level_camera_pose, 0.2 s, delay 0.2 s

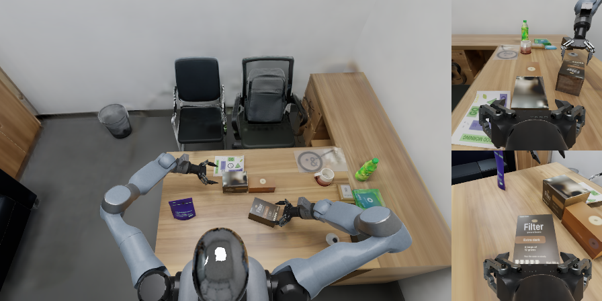R 237 1263 475, -66 71 23, 36 3 93, 102. L -48 1204 672, 87 49 4, 4 1 -100, 102. Camera 1349, 0 82 57, 100 1 0
R559816369434571523536503593102 L488801418587549504504501400102

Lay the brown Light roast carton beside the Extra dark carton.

R565795367434571524537503593103 L488801418587549503504501400103
